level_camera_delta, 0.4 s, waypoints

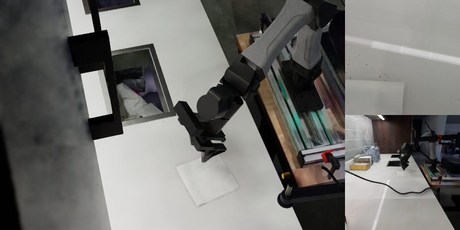R 73 1068 650, -53 80 -28, -44 2 90, 56. Camera 1101, 0 81 58, 100 0 0

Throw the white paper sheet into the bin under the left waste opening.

R506520505504500497501
